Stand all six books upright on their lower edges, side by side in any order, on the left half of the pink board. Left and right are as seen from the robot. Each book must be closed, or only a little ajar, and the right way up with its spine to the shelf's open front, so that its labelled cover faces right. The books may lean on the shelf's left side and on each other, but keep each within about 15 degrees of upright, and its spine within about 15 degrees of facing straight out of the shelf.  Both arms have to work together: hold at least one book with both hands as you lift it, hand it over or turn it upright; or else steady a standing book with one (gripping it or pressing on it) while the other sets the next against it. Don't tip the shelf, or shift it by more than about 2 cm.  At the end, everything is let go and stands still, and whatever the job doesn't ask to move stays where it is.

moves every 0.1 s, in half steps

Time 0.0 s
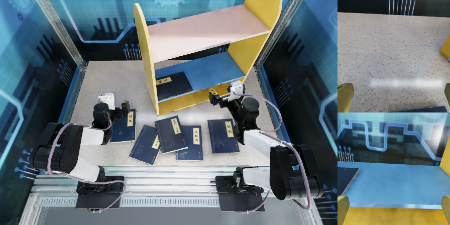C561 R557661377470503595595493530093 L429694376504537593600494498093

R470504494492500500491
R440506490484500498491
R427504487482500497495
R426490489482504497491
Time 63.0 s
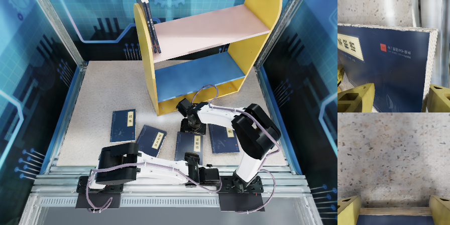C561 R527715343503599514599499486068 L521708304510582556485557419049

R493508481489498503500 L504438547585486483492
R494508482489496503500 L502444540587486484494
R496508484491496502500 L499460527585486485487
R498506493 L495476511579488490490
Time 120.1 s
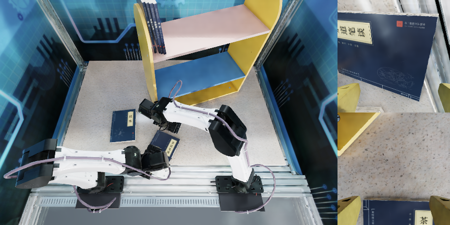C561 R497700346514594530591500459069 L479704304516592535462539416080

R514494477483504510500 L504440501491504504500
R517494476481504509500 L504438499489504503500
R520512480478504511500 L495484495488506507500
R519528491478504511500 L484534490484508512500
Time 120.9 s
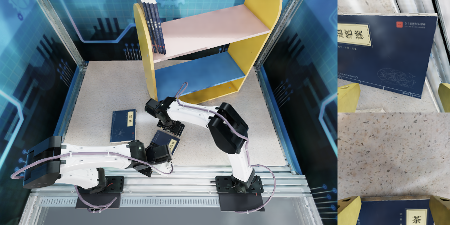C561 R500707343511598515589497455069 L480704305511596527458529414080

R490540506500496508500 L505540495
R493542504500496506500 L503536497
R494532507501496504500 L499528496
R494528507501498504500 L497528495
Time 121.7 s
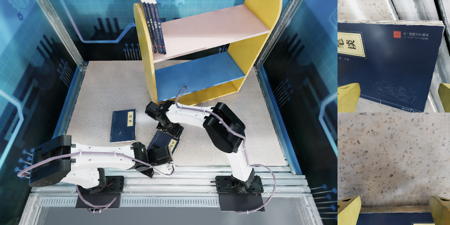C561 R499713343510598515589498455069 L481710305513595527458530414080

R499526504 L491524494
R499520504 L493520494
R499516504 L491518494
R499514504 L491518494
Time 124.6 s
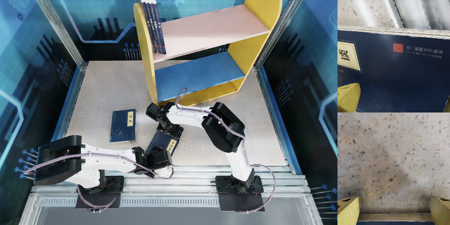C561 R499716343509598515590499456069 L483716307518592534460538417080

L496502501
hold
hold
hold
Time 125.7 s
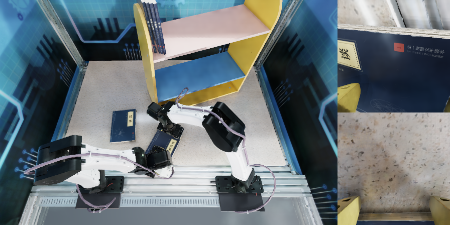C561 R499716343507599513589500455069 L483716307518592534460539417080

R475498452490498508500
R475498452490498508500
R478498457490498506500
R484498460490500506500 L506484502502500494490
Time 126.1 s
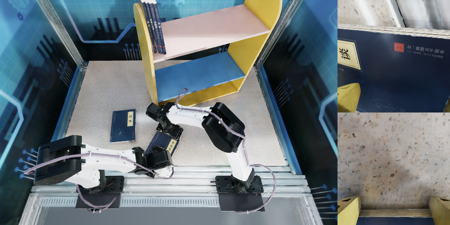C561 R498716342507599513590500456069 L483716307517592534460538417078

R484498460490500506500 L514466504504500485490
R484498460490500506500 L521446508506500477485
R484500460490500506500 L532426513509500467490
R485500463488500505500 L535422518524498465489
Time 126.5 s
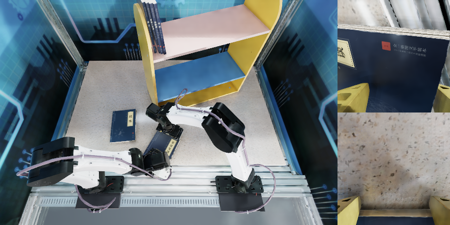C561 R498716342507599513589500455069 L481713305520592534460539417060

R485502463488500505500 L536424522540498465494
R486502465488498505500 L535430530553494464492
R488504468488498505500 L535430538560492462495
R488504468488500505500 L531430539563488459493
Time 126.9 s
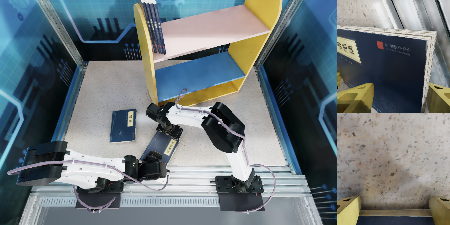C561 R498716341507599513589500455069 L481711304527583548458555428051

R488504468488498505500 L527424538566486455500
R488504468488498505500 L524420533566484453492
R488502468488498505500 L521418530567484452495
R488504468488498505500 L517424523567482452487
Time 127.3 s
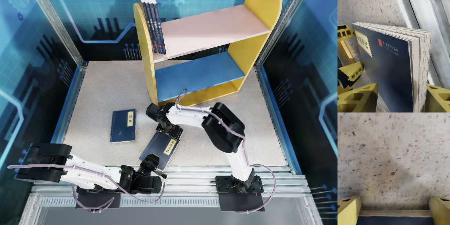C561 R498716341506599513589500455069 L481708305536564568464577447040

R488504468489498503500 L511436513564484455489
R492478475489498503500 L511444513548484461462
R496452482491498504500 L512446516532486465468
R513428489492496506500 L516446517517486467486
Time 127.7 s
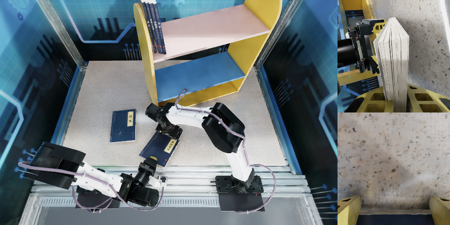C561 R498715341506599512589500455069 L482701305541538583480592467008

R527404491492496508500 L509482506503496490492
R540388496495494509500 L507488504502498494493
R555382504502494507500 L515474500504496499493
R567386512507494506500 L524460496506494502493
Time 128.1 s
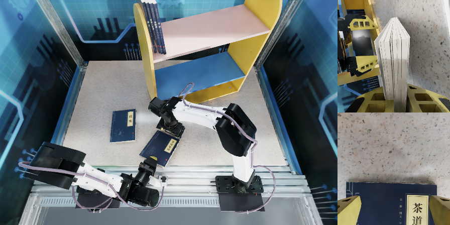C561 R499703338497600508590506457069 L482701305540538583481593468008

R575398507506496502500 L531450494509492505493
R579404500506494502500 L533442494513490507493
R577404498506494502500 L528438495514490508493
R578406496506494502500 L522434495516488508493
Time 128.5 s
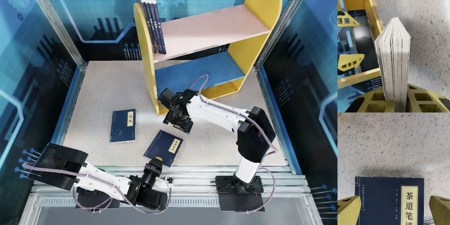C561 R507690338492599509590511459069 L488696304536538585478592468008

R578396494507492504493 L524426496520488510493
R580388488509490505493 L526418495524486512493
R568382487511490507492 L529410493525486515493
R553380487510490509500 L526406495527486515493
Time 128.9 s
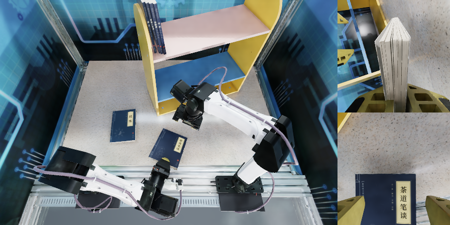C561 R515677336486599510591517462060 L495688301529536588475592471008

R524400494510492509489 L510424501529496531493
R509424498509494506491 L494444507530504541493
R502446501507496504495 L485460510529510547493
R501454504510498503500 L492462508526512544493
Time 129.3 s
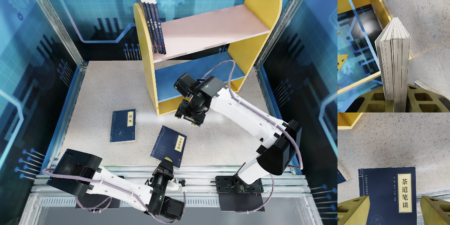C561 R515669335481598510591522464050 L495684301524534591461589477008

R498458506510498503500 L498462506523512539493
R497462505510498501500 L501464504524512535493
R496464507508498500500 L503464505522512535493
R495466509508500500500 L503464503522512533493
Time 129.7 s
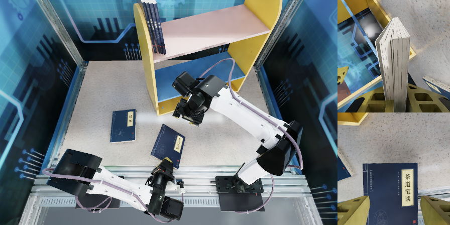C561 R512666335478597511591524467050 L495684301524534591447583483008

R497470512508502500500 L503464503521512530493
R503476511507502498500 L503464503530522566493
R507478512507502498500 L503464503539534601493
R509478513507504498500 L503464503537530588493
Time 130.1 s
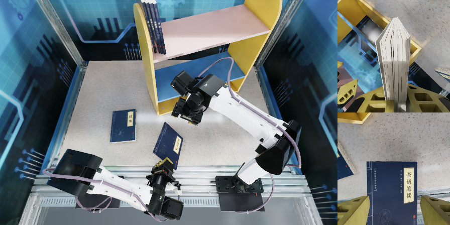C561 R511665334478597511591525468050 L495684301523534591424565495008

R511480513507504498500 L505464503527522561493
R511480513507504498500 L505464503522512535493
R509480513507504498500 L505464503518508519493
R509482513507504498500 L505464503515506512493
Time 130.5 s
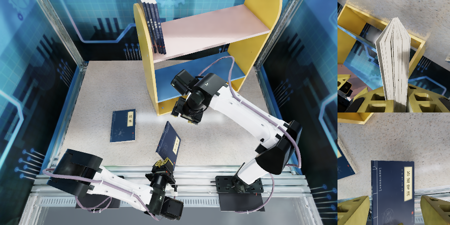C561 R511663335477597512591526468050 L495684301523533591414551504008

R510490509505504497500 L505464503514504508493
R510498509505504497500 L504466501511504505493
R509500506 L501474502508502502493
R507500506 L499486502
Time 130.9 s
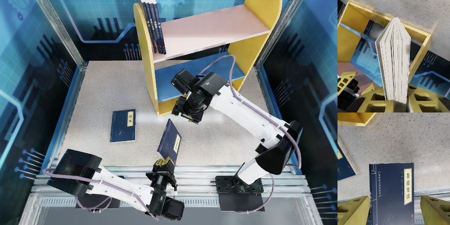C561 R511662335478597513591525468050 L496681301524529593412547508008

R503500503 L498490501
L500494500
L500496500
L501496498497500495493
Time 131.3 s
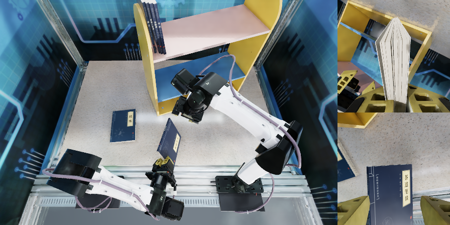C561 R511662336479597514591525468050 L495680301524529593411546509008

hold
hold
hold
hold
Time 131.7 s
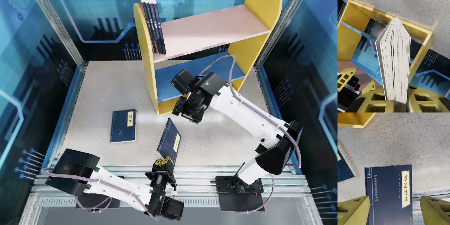C561 R512663335479597514591524467050 L495680301524529593412547508008

hold
R500496500
R500496500
R496506499 L500502500510512540493
R492518498 L500502500522524582493
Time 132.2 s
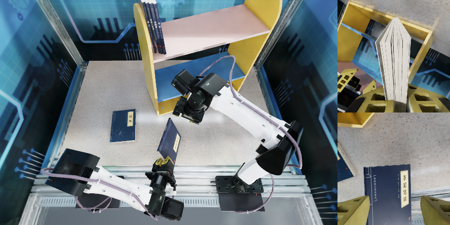C561 R512663335479597513591524467050 L496680301524529593411545510008

R487528501499498502500 L502502501531534618493
R482530506 L500502500536540636493
R472540505503498505500 L500502500528530605493
R465552499503498505500 L500502500517520569493
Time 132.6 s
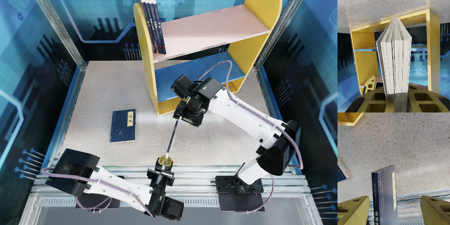C561 R512670334482598511592521467050 L496680301524529593405488528008

R462552496504498507494 L500502500509510537493
R461546500506500508494 L500502500505506522493
R467524508508500508476 L500502500503504513493
R472506511508500508479 L500502500501502511493
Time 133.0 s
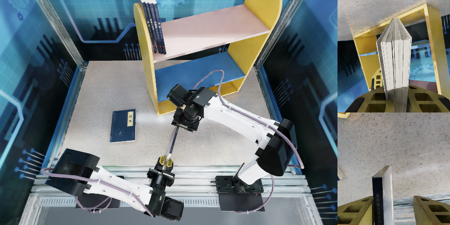C561 R509677332481598511592522467030 L496680301524529593408477531008

R480496511507500506465 L499502502500502506493
R488500507503502503475
R495500505502502501491 L498502501
R499502504501502498493 L498502501
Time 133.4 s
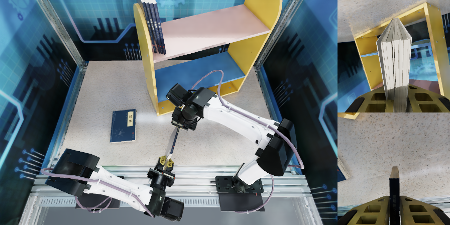C561 R507677333478597512591525468008 L496680301524529593408475532008

R499502504501502498493 L498502501500498500515
R499502504501502498493 L498502499500498500515
R504476516511502497493 L494500490500498500534
R506452524518502496493 L493496481500498500523
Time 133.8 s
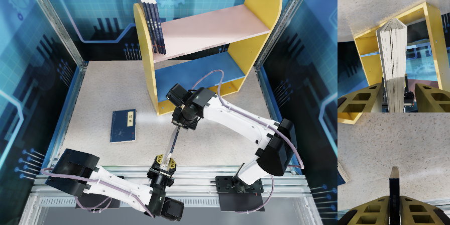C561 R508676334480597516591524467008 L496679300524529593408476531038

R507422527528500495493 L491496473500500500528
R510402525535498495493 L487502470501500502517
R513420512528496495493 L487510480500498506508
R521416506530494496493 L489514489500496506500
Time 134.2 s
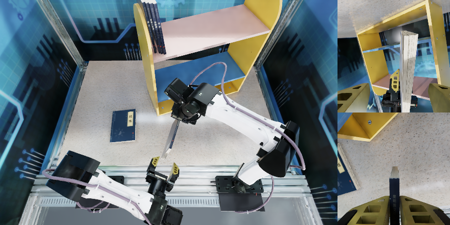C561 R508667338482594529591527470008 L496677296527528592408478533060

R526408503535492495493 L490514497500496506500
R522410504533492494493 L492518498500496508500
R522402504538490496493 L495518497489486472500
R526400503541490494493 L495518497480476437500
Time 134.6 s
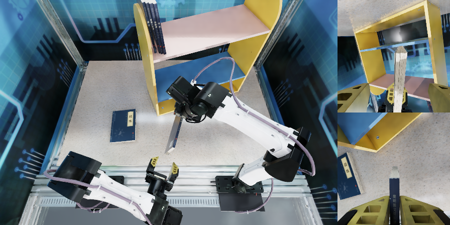C561 R511655338485589544593528475008 L495677297525527593406485530060

R525408500537490493493 L495516497476474425500
R526398503541490492493 L475520516472472441500
R528394503543490493493 L458528534471470461500
R528402503539490492493 L447532542471472478500
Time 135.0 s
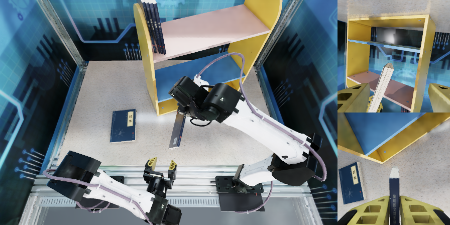C561 R514643338485580558594530484008 L492677299522530593403513519060

R531396502542490490493 L441534551468470481506
R532392502544492491493 L441538551465472482506
R529400501542492490493 L447540544465476484500
R531396502544492491493 L449540542464476488500
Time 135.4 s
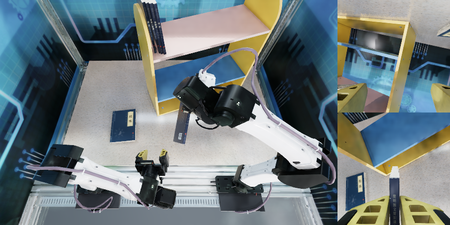C561 R516631337485569571595529493008 L483679308511540591403523502065

R532390502546492491493 L452542541464478488500
R531396502544494491493 L457542536465480491500
R531390502546494491493 L457542536465480491507
R530386504548494492493 L461542537464480488507
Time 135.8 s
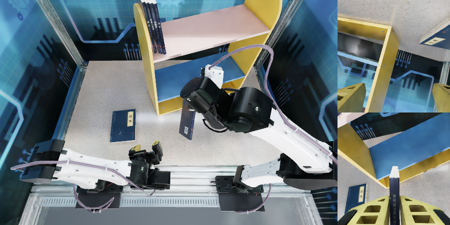C561 R519620337484558580597526500008 L475681315502549587404526487068

R526394505543496493493 L466540534468482489500
R521384506546496498493 L465540536466482489500
R516374508550494499493 L467538537464482486500
R514382508547494502493 L473536532466484487500
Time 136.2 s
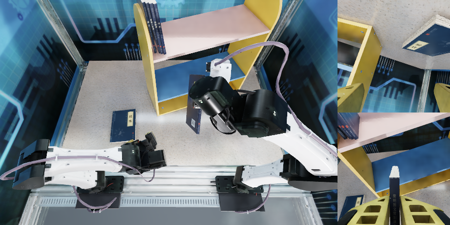C561 R522610336484545588598518508008 L467683324492560580409527470072

R512374509549494503493 L473536532467484485506
R510368511553494504493 L474538535465484484506
R506382510547494504493 L479536532469486484500
R501382513549494503493 L480532536468486481500
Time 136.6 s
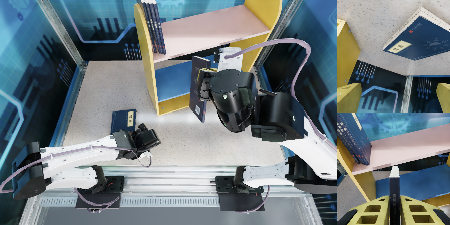C561 R524594337481524595598514516008 L456686332480571567416523451077

R496380515549492501493 L483530541467486477500
R494394515543494501493 L490524537471490476500
R491386518547492502493 L493520544474488472506
R490380520551490503493 L495522550474488472506
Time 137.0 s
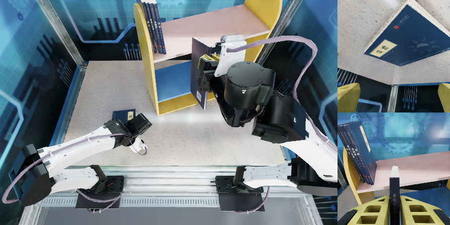C561 R523584340479508597598506521008 L447690337476581554424519437081

R492390516545488504493 L501520550476490473500
R484382512548484505493 L494524554476490473500
R478378511550482505493 L493526556477490471500
R477384510548482505493 L493524556479490472500
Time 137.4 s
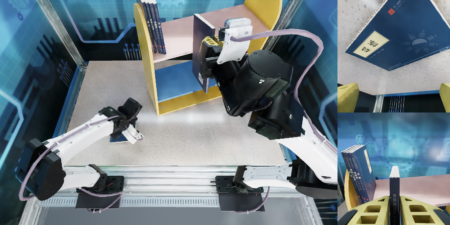C561 R523574343477495597597502523008 L441692343474587541433514427083

R469394517549482503493 L486526560479490472505
R459402522548480500493 L485528562479492470505
R457406522547480502493 L482530561479490470500
R455416523547480504493 L477534562479490472500
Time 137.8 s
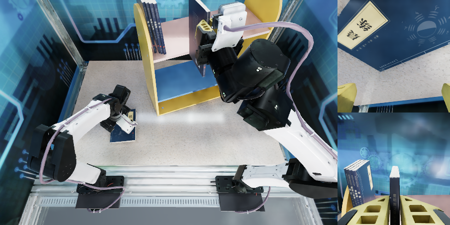C561 R518567350473481594596495526008 L431696353476593526445509417087

R455422521546480506493 L477536562481492470500
R461430521544482507493 L476536558481492472500
R468440510537484508493 L490530539484496475500
R466456510531486506493 L496526530485498477500
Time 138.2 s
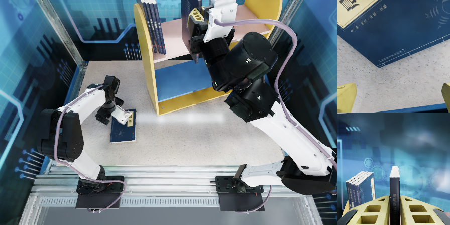C561 R514564356470471591595493529008 L423699361480597517453506412087

R468466510530486506493 L498526522485498477500
R470472513528488505493 L496526524485498477500
R472474513526490505493 L493528519485496479500
R475470508526490505493 L500526515487498480500
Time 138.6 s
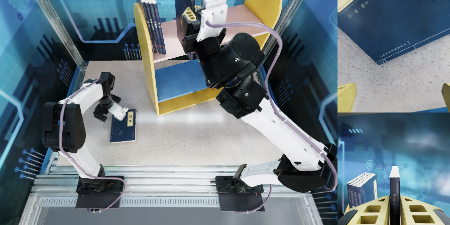C561 R510565359468468589595492531008 L419701365483598511456502410087

R481466503525490507493 L507524512488500482500
R485466500523492506493 L508522510490500483500
R485466500523492506493 L508520510490498483500
R484470500522492504493 L506522510491498481500
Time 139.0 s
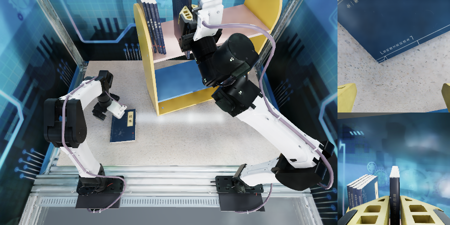C561 R509566361468466588595493531008 L417702367484598508457500410087

R483472502522492504493 L506522510491498481500
R485472500522492502493 L509522505492498483500
R489470495520492503493 L514520502494500484500
R492468492520494503493 L519518499494502484500
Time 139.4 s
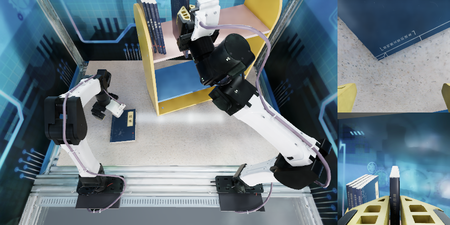C561 R508567363468465588595493532008 L416703368485599506458499409087

R492466490520494503493 L519516499496502484500
R492466490520494503493 L518516501496500484500
R492468490518492503493 L518516501496500484500
R492472492516494502493 L516514502497500487500
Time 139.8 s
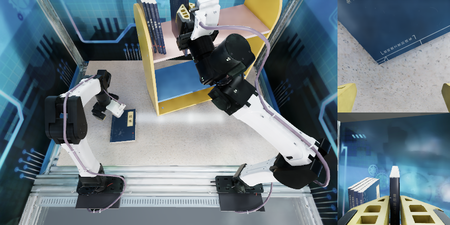C561 R507565362466462586594491533008 L417704368489599504458499409087

R496476493514496504493 L512510501498500491500
R500480494510498503493 L510504503500500494500
R503486495505498503493 L505500503
R505492497
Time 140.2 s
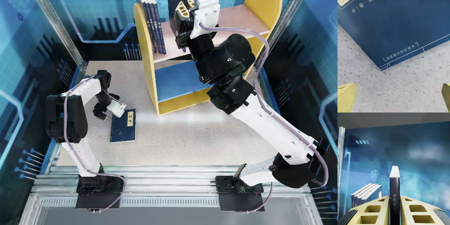C561 R506563362465458584593490534008 L418705368492600504458500409087

R504496499
R504498499
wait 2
R489514518503500503493 L499514498
R478528536505500503493 L499528498
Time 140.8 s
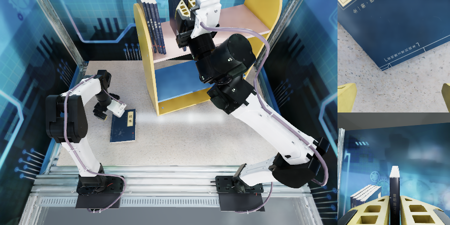C561 R507562362466456583594491534008 L418705368493600504458500409087

R462542548508500502493 L499542498
R449552551506498500493 L499552498
R458538532506498500493 L499546498
R467522516506498502493 L499542502
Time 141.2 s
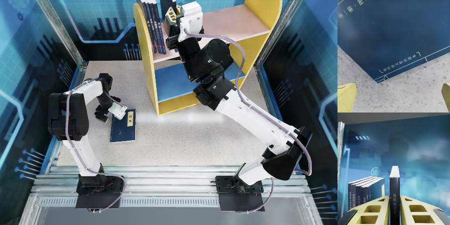C561 R500571370465456583594490534008 L418711367493600502458498409087

R474508505507498504493 L498536506
R475506502507498504493 L499538504
R476510504 L498534499
R472516503503500497493 L499524498
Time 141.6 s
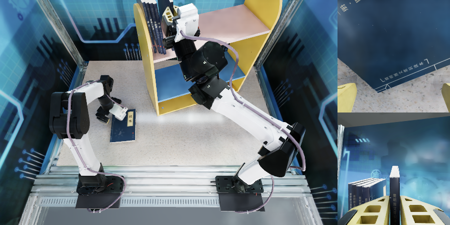C561 R498572372466453582594491533008 L418714368493600502458499409087

R471516501 L499516498
R471518499 L499512498
R471518501 L499512498
R475520500 L499512496
